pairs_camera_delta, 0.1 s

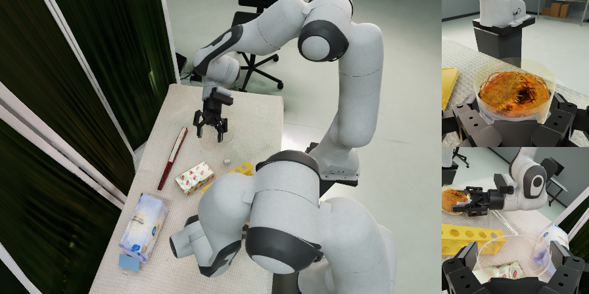R -42 -34 969, -7 97 -24, -83 -19 -53, 81. L 117 265 973, 81 -16 56, 46 76 -46, 78. Camera 1002, 0 -52 -85

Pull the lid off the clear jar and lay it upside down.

R: position x=+26 y=-11 z=+43 rotation rx=+2.0 ry=+5.7 rz=-8.0 grip=-40 | L: position x=+1 y=+6 z=+1 rotation rx=-1.0 ry=+0.8 rz=+1.1 grip=-40
